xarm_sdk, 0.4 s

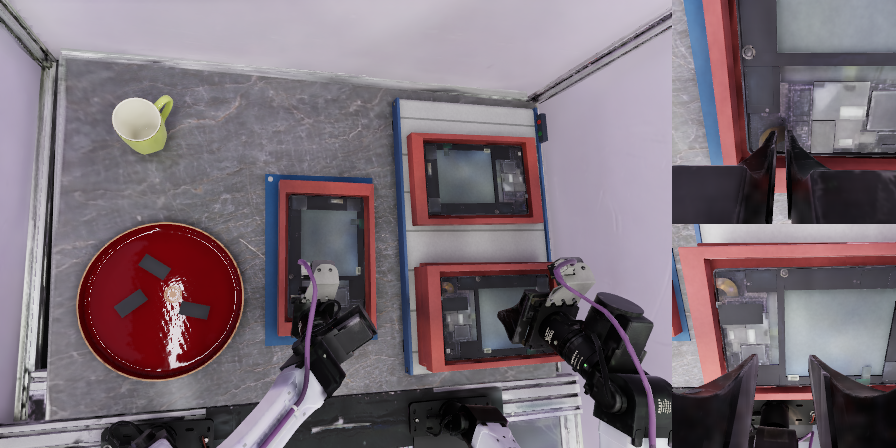R 241 -323 226, 49 1 -87, 1 -100 0, 39. L 249 35 43, 52 2 -85, 0 -100 -2, 4. Camera 307 171 900, 13 -23 -96, -1 -97 23
right.set_servo_cartesian([240.8, -322.6, 226.2, -179.9, -29.0, 0.4])
right.set_gripper_position(396)
left.set_servo_cartesian([248.8, 34.5, 42.9, -178.7, -31.3, -0.5])
left.set_gripper_position(44)

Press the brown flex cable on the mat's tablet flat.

right.set_servo_cartesian([240.5, -322.6, 226.1, -179.9, -28.9, 0.4])
right.set_gripper_position(402)
left.set_servo_cartesian([252.2, 34.6, 44.3, -178.3, -31.3, -0.7])
left.set_gripper_position(35)
